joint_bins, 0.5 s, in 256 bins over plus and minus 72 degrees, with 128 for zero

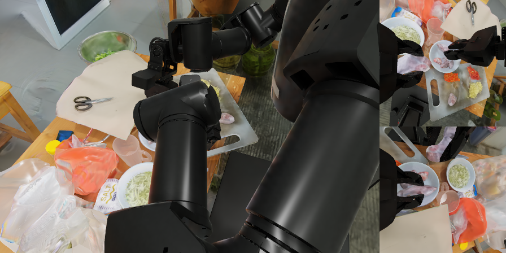R joints -33 -7 59 -101 39 70 76, 386 91 69, 5 40 -91, 100 -9 1, 26. L joints -43 67 -66 -143 86 66 36, 271 148 95, 29 -26 -92, -85 -51 -12, 46. Camera 115 524 715, 21 -58 -78, -94 -34 0

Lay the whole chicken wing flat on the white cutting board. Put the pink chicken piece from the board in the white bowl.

128 127 129 131 118 125 119 109 128 128 128 128 128 128 128 100
